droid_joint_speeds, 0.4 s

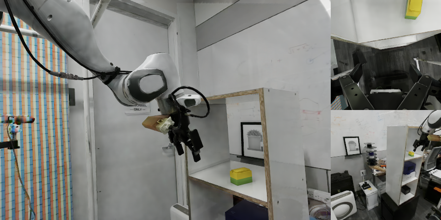R joints -4 -13 -1 -141 2 146 1, 527 -40 97, 30 1 -95, -13 -99 -5, 88. Camera 141 -457 240, 59 81 4, 81 -58 -6

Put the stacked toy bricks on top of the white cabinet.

[-0.10, 0.23, 0.00, -0.01, -0.22, 0.57, 0.21, 0.00]
